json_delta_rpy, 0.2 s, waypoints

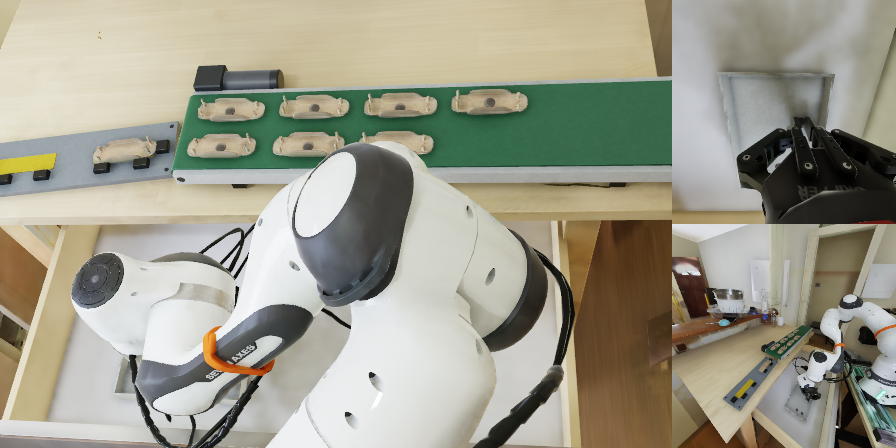R 381 136 -192, 0 0 -100, -97 26 0, 14. Camera -48 -193 848, 52 6 -85, -17 -97 -17

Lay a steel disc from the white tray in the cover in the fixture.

{"arm": {"position": {"x": 1.0, "y": 0.2, "z": 62.4}, "rotation": {"roll": 0.0, "pitch": 0.1, "yaw": -0.5}, "grip": 0.05}}
